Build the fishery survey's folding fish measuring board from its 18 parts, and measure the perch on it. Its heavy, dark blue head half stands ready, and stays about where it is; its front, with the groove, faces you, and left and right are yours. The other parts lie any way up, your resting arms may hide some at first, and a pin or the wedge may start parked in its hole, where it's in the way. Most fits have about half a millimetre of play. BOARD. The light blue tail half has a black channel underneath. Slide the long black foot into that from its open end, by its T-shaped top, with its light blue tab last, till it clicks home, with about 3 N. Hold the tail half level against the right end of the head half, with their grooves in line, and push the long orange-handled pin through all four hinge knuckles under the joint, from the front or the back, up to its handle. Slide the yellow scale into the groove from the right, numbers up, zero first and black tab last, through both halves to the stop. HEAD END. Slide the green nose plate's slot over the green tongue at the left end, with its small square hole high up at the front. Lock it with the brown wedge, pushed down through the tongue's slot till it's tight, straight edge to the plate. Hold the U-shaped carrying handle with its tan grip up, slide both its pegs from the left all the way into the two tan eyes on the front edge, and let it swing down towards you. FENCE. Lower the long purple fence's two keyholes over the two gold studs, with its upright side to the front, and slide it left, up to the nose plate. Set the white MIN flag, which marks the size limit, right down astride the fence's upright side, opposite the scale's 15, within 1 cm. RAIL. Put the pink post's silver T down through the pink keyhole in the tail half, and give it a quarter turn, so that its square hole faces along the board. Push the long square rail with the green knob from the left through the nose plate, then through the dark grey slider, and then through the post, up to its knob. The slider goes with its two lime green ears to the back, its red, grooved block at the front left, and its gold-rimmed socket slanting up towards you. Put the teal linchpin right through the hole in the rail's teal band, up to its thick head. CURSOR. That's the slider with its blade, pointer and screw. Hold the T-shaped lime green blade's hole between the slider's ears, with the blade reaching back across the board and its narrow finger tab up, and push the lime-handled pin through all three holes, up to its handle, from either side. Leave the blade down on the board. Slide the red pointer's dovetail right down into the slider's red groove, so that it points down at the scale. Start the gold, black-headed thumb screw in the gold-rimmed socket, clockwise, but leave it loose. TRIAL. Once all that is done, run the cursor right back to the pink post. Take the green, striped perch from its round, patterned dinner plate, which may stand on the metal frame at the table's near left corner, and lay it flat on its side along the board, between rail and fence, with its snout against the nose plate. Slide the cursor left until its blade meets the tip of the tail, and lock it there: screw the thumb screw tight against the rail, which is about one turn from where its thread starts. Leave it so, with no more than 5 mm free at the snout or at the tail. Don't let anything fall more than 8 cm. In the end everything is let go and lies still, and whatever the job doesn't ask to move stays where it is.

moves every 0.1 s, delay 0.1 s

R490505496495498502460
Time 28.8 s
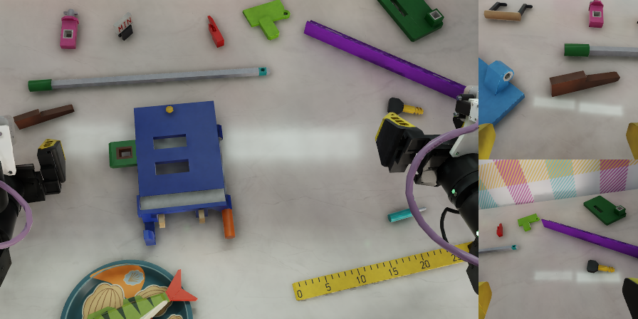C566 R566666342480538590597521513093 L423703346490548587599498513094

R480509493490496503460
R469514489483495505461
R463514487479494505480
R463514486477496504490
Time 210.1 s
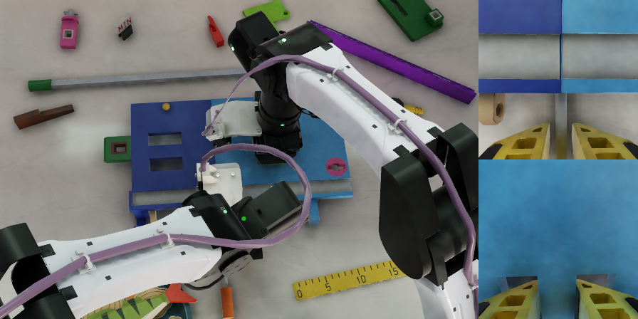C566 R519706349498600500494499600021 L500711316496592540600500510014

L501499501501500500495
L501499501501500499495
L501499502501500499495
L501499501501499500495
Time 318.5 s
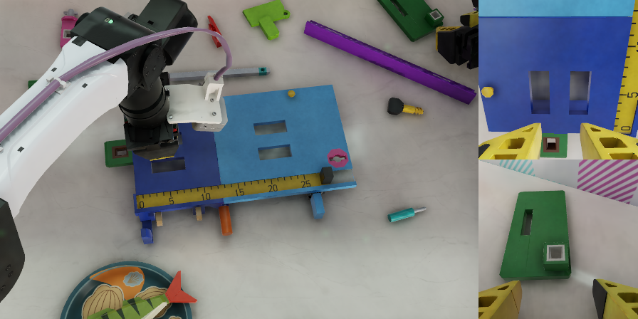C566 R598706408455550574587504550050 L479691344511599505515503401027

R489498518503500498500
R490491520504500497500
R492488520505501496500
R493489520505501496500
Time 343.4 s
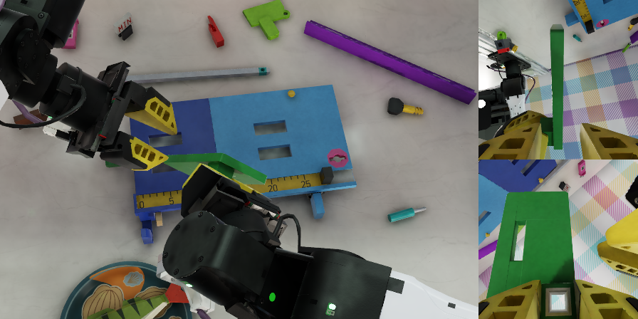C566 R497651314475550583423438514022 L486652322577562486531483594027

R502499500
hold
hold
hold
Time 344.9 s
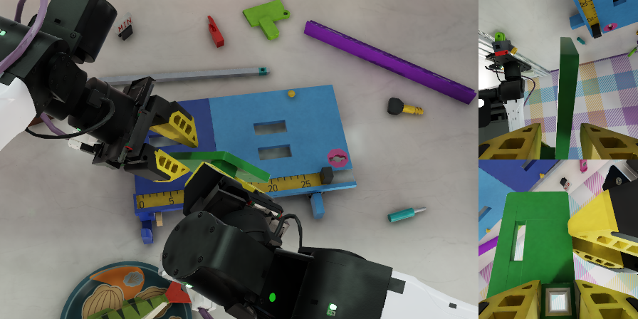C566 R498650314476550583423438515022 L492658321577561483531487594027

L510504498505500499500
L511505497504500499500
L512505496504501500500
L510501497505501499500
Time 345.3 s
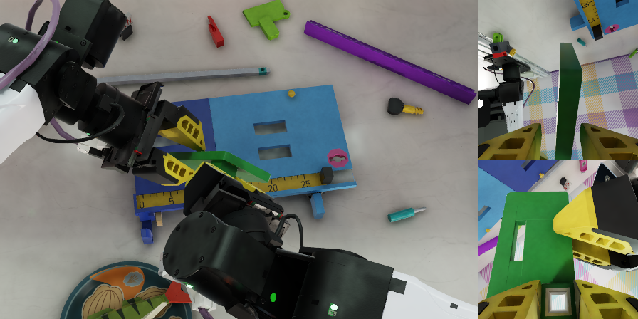C566 R498650314476550583423438515022 L494660321577561483531487594027

L507499498505501499500
L505499498505500499500
L504500498505500499500
L504500497505500500500
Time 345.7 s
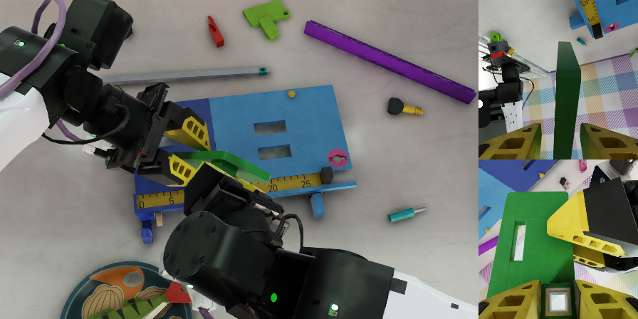C566 R498650314476550583423438515022 L495661321578561483531487594027

L504498497505501499500
L503495497505501499500
L502493498504501499500
L500494499
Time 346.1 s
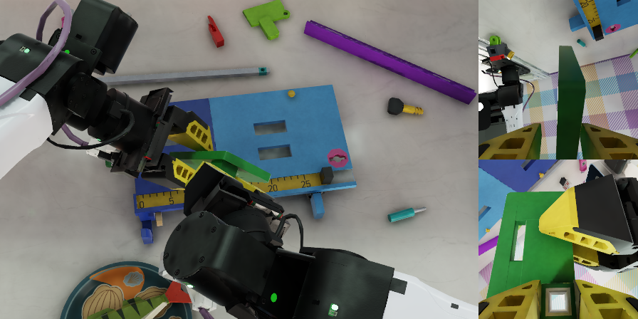C566 R498650314476550583423438515022 L496662320577561484531485594027

L500498499
hold
L500500500500500500473
L500500500500500500473
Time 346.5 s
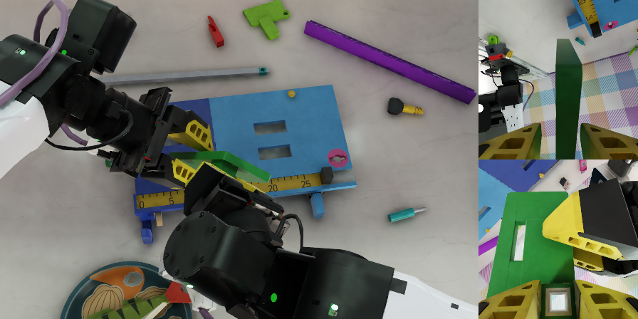C566 R498650314476550583423438515022 L496661320577562485531483593019

L500500500500500500490
L500500499500500500491
L500500499500500500491
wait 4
R500500501500500500514
R500500501500500500513
R500500501500500500511
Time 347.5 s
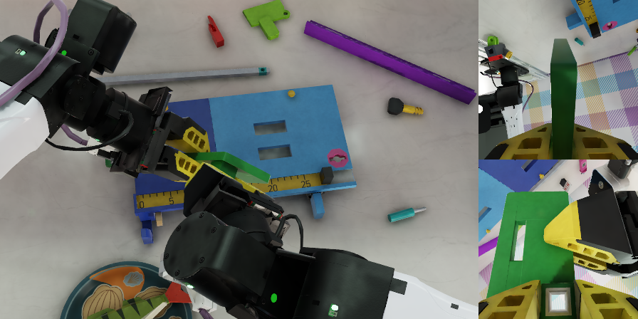C566 R498650314475550583423438514028 L496661320577562486531483593010

hold
L500498500
L500498500
R501496496 L500498500
R503492492 L500498500
R505485485 L500498500
R508480478 L500498500
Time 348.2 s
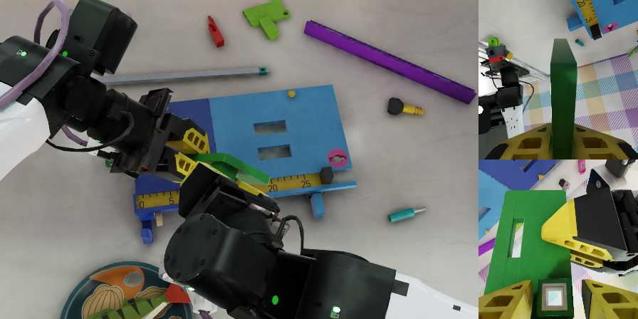C566 R498649313474550583423438513034 L496661320577562486531483593010

R511474475 L500498500
R514471475500504501500 L500498500
R515479485500505500500
R514489494501506499500
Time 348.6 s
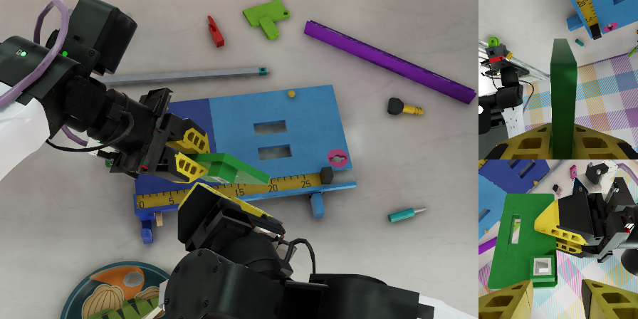C566 R498643304470550581424437511034 L496661320577562486531483593010

R512496500501506497500
R509497501501505498500
R507496501501504498500
R505495501501503499500
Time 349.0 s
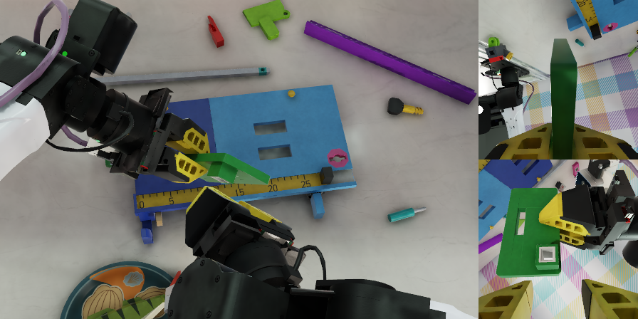C566 R500642304473551582423437513034 L496661320577562486531483593010

R503495501
R502498500
hold
R499502500
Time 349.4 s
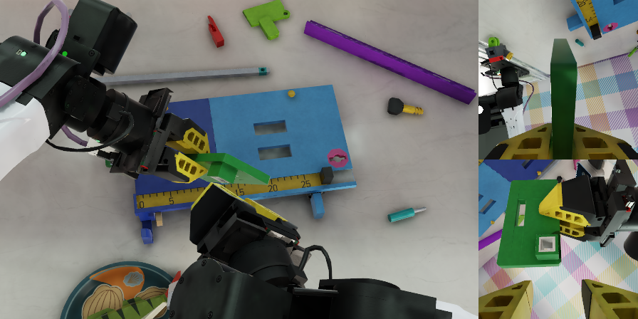C566 R502640304475550583424437515034 L496661320577562486531483593010

R499502500
R498501500
R498502500
R498502500
R498502500
R498501500
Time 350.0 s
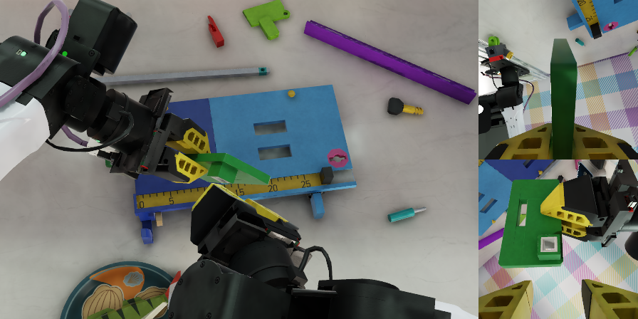C566 R502640304475550583423438515034 L496661320577562486531483593010

hold
hold
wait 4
R502498502496505505500
R505496504492510509500
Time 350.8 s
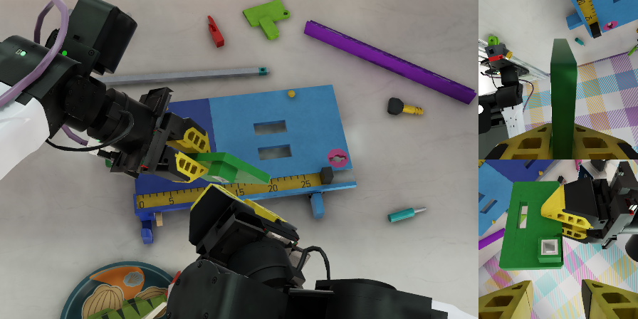C566 R501640304476550583423437515034 L496661320577562486531483593010

R509497505489515513500
R514502506486517514500
R521509507484518514500
R524513508483518514500
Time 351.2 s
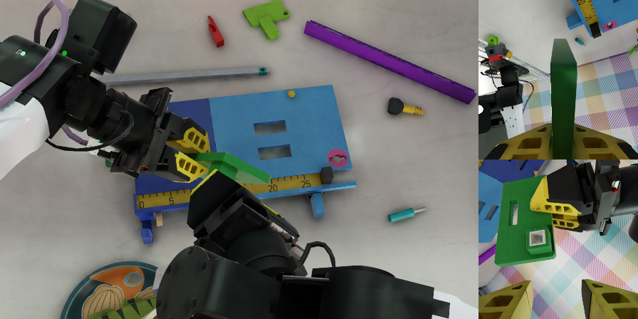C566 R502637305479553582435429528034 L496661320577562486531482593010

R526515508483518514500
R526516509484518515500
R528516509484518516500
R529516509485518517500
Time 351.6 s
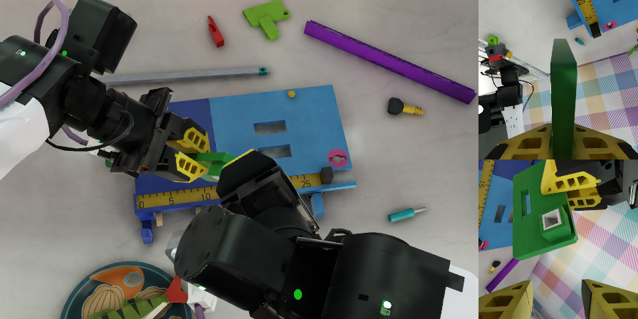C566 R509639309486561578452427548034 L496661320577562486531482593010

R532516509485518518500
R534516508486517518500
R536519507486517518500
R534521507486517518500
